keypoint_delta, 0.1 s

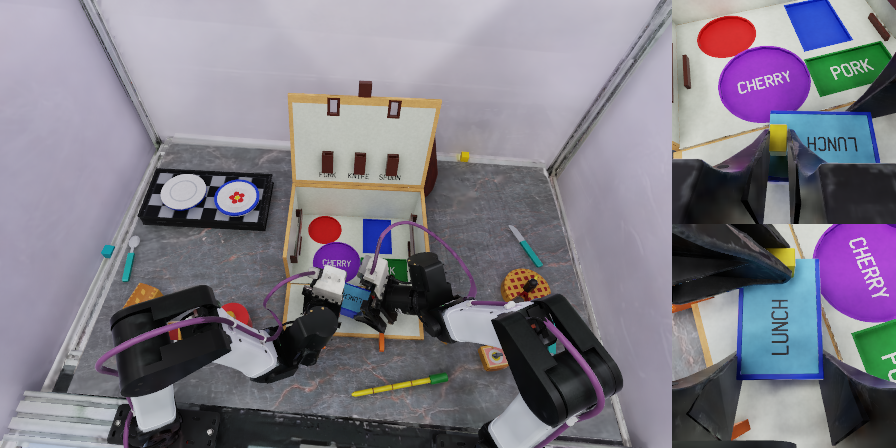R 71 849 356, -81 50 30, 34 0 94, 62. L 5 820 376, 30 26 92, 95 2 -32, 14. Camera 884, 1 83 55, 100 -2 0

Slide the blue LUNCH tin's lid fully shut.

R500500500514500538486500462 L501501499519500492492501503
